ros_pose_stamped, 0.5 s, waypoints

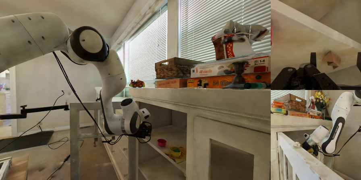R 738 89 60, 63 23 -74, -40 92 -5, 60. Camera 192 -462 394, 64 77 -3, 77 -64 0
pose: {position: {x: 0.7376, y: 0.0893, z: 0.0600}, orientation: {x: -0.200, y: 0.912, z: 0.048, w: 0.356}}
gripper: {position: 0.0599}

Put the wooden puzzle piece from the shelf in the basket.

pose: {position: {x: 0.8134, y: 0.1293, z: 0.0409}, orientation: {x: -0.279, y: 0.883, z: 0.065, w: 0.371}}
gripper: {position: 0.0601}
